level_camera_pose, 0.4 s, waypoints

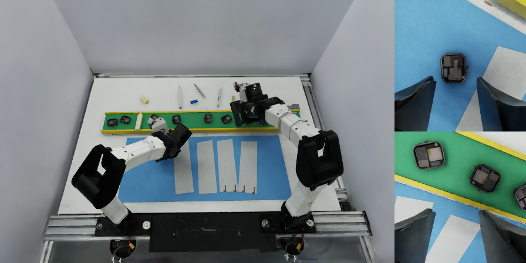R 191 852 569, -18 83 53, 95 -1 33, 54. L -148 908 449, -35 77 54, 87 5 50, 54. Camera 962, -1 86 52, 100 1 0
R548713392482583553595499533054 L463727362465577554587505550054

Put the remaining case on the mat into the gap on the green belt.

R548713392482583553595500532055 L460727364462571558584501554054
